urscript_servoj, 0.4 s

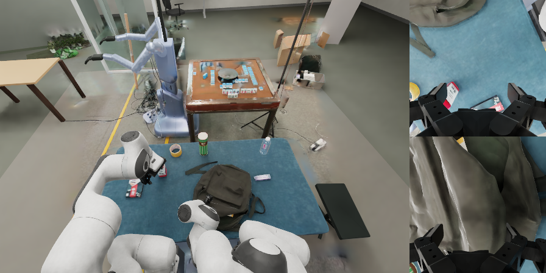R joints -22 -33 95 -164 16 156 140, 241 -8 83, 36 -30 -88, -68 57 -47, 85. L joints -6 -41 7 -153 3 114 74, 337 251 320, 2 -4 -100, -86 51 -4, 85. Camera -107 -6 1134, 65 -1 -76, -5 -100 -3
servoj([-0.3836, -0.5679, 1.6520, -2.8642, 0.2743, 2.7188, 2.4515]) # right
rq_move(0) # right
servoj([-0.1129, -0.7153, 0.1265, -2.6713, 0.0459, 1.9817, 1.2871]) # left
rq_move(0) # left

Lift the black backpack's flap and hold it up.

servoj([-0.2023, -0.4402, 1.1713, -2.8863, 0.3462, 2.6739, 2.0783]) # right
rq_move(45) # right
servoj([-0.1827, -0.7345, 0.2135, -2.6754, 0.0741, 1.9758, 1.5736]) # left
